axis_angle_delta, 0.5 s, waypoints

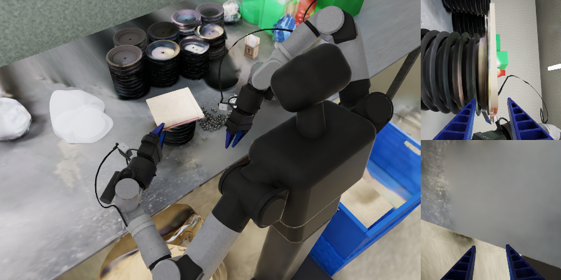R 279 34 56, -2 50 -86, 2 -86 -50, 37. L 410 232 167, 64 -77 0, 0 0 100, 39. Camera -265 529 987, 51 -38 -78, -60 -80 0

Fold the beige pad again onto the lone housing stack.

right position: 0.0 0.0 0.0; gripper: 3.8
left position: -3.2 4.1 4.1; rotation: 0.05 -0.12 0.99 0.5; gripper: 4.0
